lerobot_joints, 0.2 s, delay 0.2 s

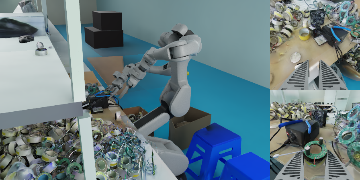R joints -116 -11 36 -120 3 -24 57, 441 -346 36, 79 39 -47, 45 -90 0, 74. L joints -19 57 116 -147 -127 18 57, 422 7 158, 47 -32 -82, -56 -83 0, 33. Camera 912 1626 816, -32 -88 -34, -94 34 0
{"right_j1.pos": -116.1, "right_j2.pos": -10.9, "right_j3.pos": 35.7, "right_j4.pos": -119.7, "right_j5.pos": 2.8, "right_j6.pos": -24.1, "right_j7.pos": 56.7, "right_grip.pos": 61, "left_j1.pos": -19.2, "left_j2.pos": 56.9, "left_j3.pos": 115.8, "left_j4.pos": -147.2, "left_j5.pos": -126.9, "left_j6.pos": 18.1, "left_j7.pos": 57.4, "left_grip.pos": 27}

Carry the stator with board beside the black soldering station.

{"right_j1.pos": -116.0, "right_j2.pos": -11.1, "right_j3.pos": 34.6, "right_j4.pos": -116.8, "right_j5.pos": 2.9, "right_j6.pos": -21.2, "right_j7.pos": 55.6, "right_grip.pos": 57, "left_j1.pos": -19.2, "left_j2.pos": 56.9, "left_j3.pos": 115.8, "left_j4.pos": -147.2, "left_j5.pos": -126.9, "left_j6.pos": 18.1, "left_j7.pos": 57.4, "left_grip.pos": 28}
